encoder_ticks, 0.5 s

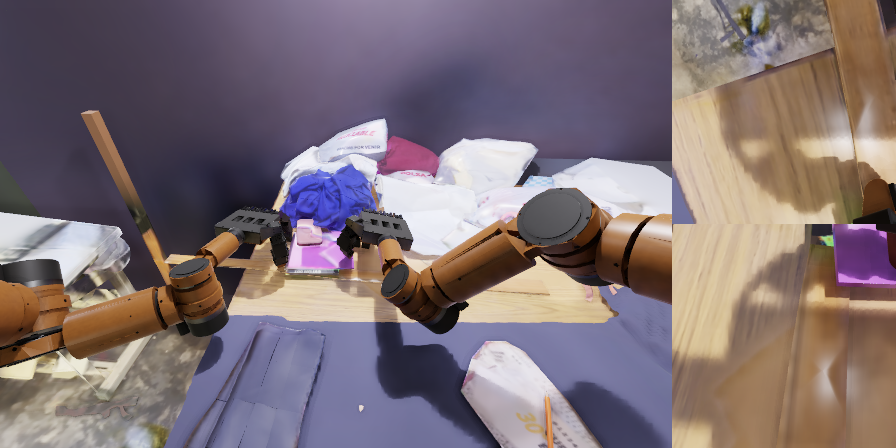R joints -20 92 137 52 12 -77 -28, 729 -59 29, -2 42 -91, -75 59 30, 61, tips -96 -72 150, -111 -135 153, -89 -154 147, -37 -90 43, -19 -109 35. L joints -126 -69 -43 84 -148 51 -80, 722 163 23, -14 -23 -96, 91 36 -21, 101, tips -89 64 157, -139 167 148, -117 189 141, -37 90 43, -18 109 35. Torso joints 611. Base. Camera 92 0 601, 80 0 -60, -1 -100 0
1821,3095,3608,2637,2189,1176,1730,61,-96,-72,150,-111,-135,153,-89,-154,147,-37,-90,43,-19,-109,35,611,1259,1561,3006,362,2632,1132,101,-89,64,157,-139,167,148,-117,189,141,-37,90,43,-18,109,35,611,0,0,2048

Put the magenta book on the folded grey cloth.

1831,3096,3598,2714,2199,1108,1749,60,-95,-72,150,-111,-134,153,-90,-154,146,-37,-90,43,-19,-109,35,648,1258,1567,3082,377,2689,1143,100,-89,64,157,-139,167,148,-117,189,141,-37,91,43,-18,109,35,611,0,0,2048
